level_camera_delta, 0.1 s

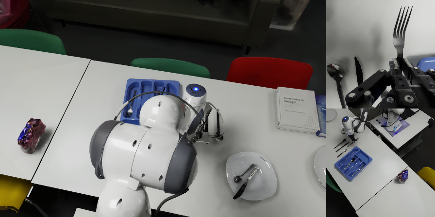R 113 1026 519, 0 100 -1, -99 0 11, 12. Camera 1110, 0 84 55, 100 0 0

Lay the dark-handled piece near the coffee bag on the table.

R517516474501496500488
